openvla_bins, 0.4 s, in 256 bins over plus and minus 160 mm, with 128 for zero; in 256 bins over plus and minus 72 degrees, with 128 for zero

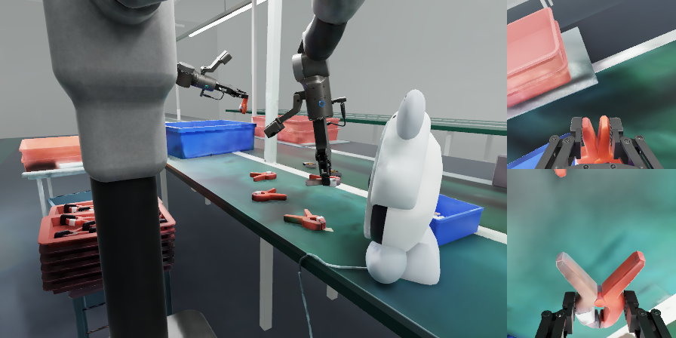R 173 20 720, 17 97 17, 32 -22 92, 42. L -38 -313 1287, 87 18 45, 30 53 -79, 24. Camera 242, 0 -97 -23

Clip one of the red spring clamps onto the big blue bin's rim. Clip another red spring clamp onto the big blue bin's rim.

128 128 128 128 128 128 0 118 130 163 119 108 100 0
